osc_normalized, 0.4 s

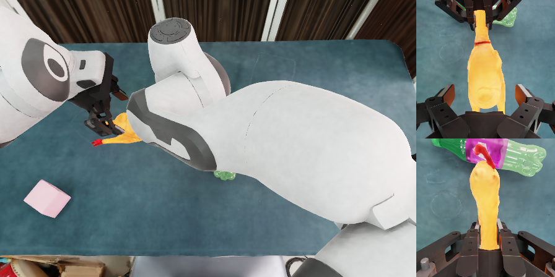R 484 108 159, -2 1 -100, -99 -13 1, 19. L 462 249 226, 3 -39 -92, -100 -9 0, 85. Camera 133 11 875, 39 4 -92, 7 -100 -1

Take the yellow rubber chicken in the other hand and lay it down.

[-0.030, 0.014, 0.012, -0.003, 0.011, -0.043, 1.00, 0.000, 0.000, 0.000, 0.001, 0.000, 0.000, -1.00]
